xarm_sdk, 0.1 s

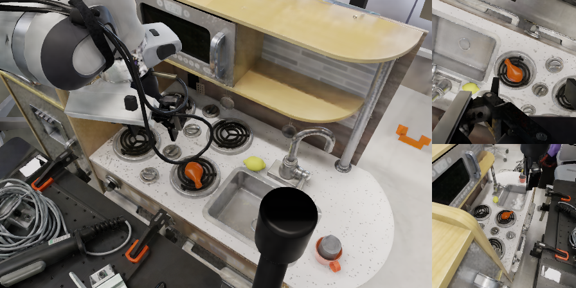R 449 -41 283, 8 -10 -99, -38 92 -12, 76. Camera 153 -405 812, 51 38 -77, 60 -80 0
arm.set_servo_cartesian([448.9, -41.3, 283.3, -173.0, 2.3, -157.2])
arm.set_gripper_position(737)

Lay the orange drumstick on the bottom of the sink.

arm.set_servo_cartesian([478.5, -40.8, 240.9, -174.2, 3.6, -150.9])
arm.set_gripper_position(743)
